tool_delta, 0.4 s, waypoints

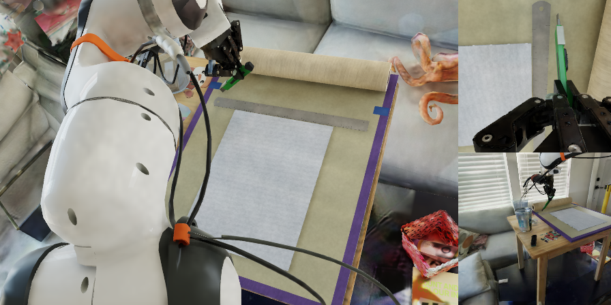R -121 611 588, 20 98 5, 36 -12 93, 8. Camera 724, -19 82 54, 97 22 0

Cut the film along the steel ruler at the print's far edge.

R499497502499499500493
